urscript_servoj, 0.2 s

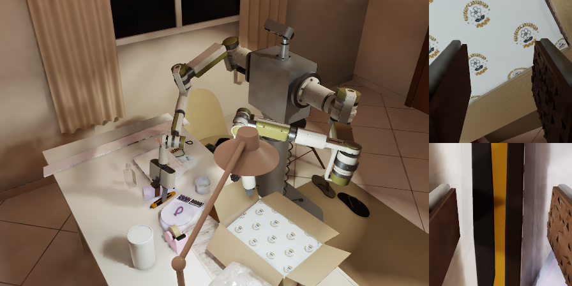R joints -18 97 -42 -110 -70 -140, 637 -69 29, 17 4 -99, 21 -98 0, 41. L joints -11 47 -89 -108 105 -23, 468 360 299, -21 -2 -98, -42 -90 11, 28. Camera 1218 1230 1292, -47 -68 -56, -83 56 0
servoj([-0.3178, 1.6908, -0.7341, -1.9260, -1.2257, -2.4464]) # right
rq_move(132) # right
servoj([-0.1926, 0.8186, -1.5479, -1.8804, 1.8324, -0.4022]) # left
rq_move(169) # left

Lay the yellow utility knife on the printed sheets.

servoj([-0.3370, 1.7033, -0.7075, -1.9355, -1.2108, -2.4563]) # right
rq_move(155) # right
rq_move(170) # left
